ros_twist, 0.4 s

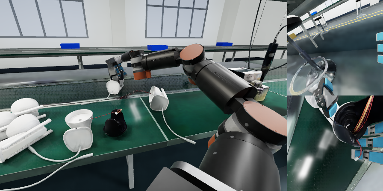R 752 -591 61, -23 -17 -96, -67 74 3, 66, tips -100 -51 144, -124 -147 145, -90 -154 141, -53 -153 133. L 458 447 -450, 87 31 -38, 31 -95 -7, 144, tips -105 36 147, -156 204 127, -127 221 126, -95 235 127. Base. Head -51 25. Camera 100 -37 335, 57 -71 -41, -78 -63 1

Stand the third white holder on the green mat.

right_twist: {linear: {x: -0.001, y: -0.002, z: 0.026}, angular: {x: -0.01, y: 0.00, z: 0.00}}
right_gripper: {position: 0.063}
right_thumb: {thumb_x: 0.000, thumb_y: 0.000, thumb_z: 0.000}
right_index: {index_x: 0.000, index_y: 0.000, index_z: 0.000}
right_middle: {middle_x: 0.000, middle_y: 0.000, middle_z: 0.000}
right_ring: {ring_x: 0.000, ring_y: 0.000, ring_z: 0.000}
left_twist: {linear: {x: 0.000, y: 0.000, z: 0.000}, angular: {x: 0.00, y: 0.00, z: 0.00}}
left_gripper: {position: 0.144}
left_thumb: {thumb_x: 0.000, thumb_y: 0.000, thumb_z: 0.000}
left_index: {index_x: 0.000, index_y: 0.000, index_z: 0.000}
left_middle: {middle_x: 0.000, middle_y: 0.000, middle_z: 0.000}
left_ring: {ring_x: 0.000, ring_y: 0.000, ring_z: 0.000}
cmd_vel: {linear: {x: 0.000, y: 0.000}, angular: {z: 0.000}}
head: {pan: 0.00, tilt: 0.00}
